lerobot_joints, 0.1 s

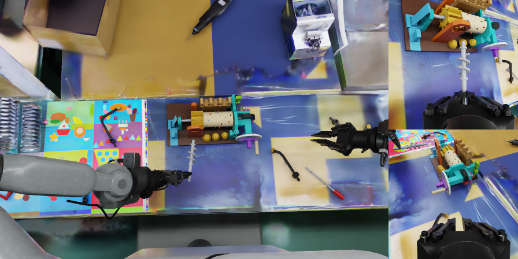R joints 78 8 -154 93 52 14 -42, 367 -345 151, 23 63 -74, 94 -34 0, 15. L joints 152 43 -63 -120 -130 -10 -8, 275 37 117, 20 -62 -76, -13 -78 61, 9. Camera 136 23 1135, 26 -1 -96, -3 -100 0
{"right_j1.pos": 78.2, "right_j2.pos": 8.0, "right_j3.pos": -154.5, "right_j4.pos": 92.8, "right_j5.pos": 51.6, "right_j6.pos": 14.2, "right_j7.pos": -41.8, "right_grip.pos": 17, "left_j1.pos": 152.2, "left_j2.pos": 42.7, "left_j3.pos": -62.5, "left_j4.pos": -119.7, "left_j5.pos": -130.2, "left_j6.pos": -10.4, "left_j7.pos": -7.5, "left_grip.pos": 11}

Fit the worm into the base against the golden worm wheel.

{"right_j1.pos": 79.0, "right_j2.pos": 6.5, "right_j3.pos": -154.0, "right_j4.pos": 92.8, "right_j5.pos": 50.6, "right_j6.pos": 13.2, "right_j7.pos": -42.6, "right_grip.pos": 18, "left_j1.pos": 156.2, "left_j2.pos": 42.1, "left_j3.pos": -65.2, "left_j4.pos": -118.6, "left_j5.pos": -133.7, "left_j6.pos": -13.7, "left_j7.pos": -4.8, "left_grip.pos": 0}
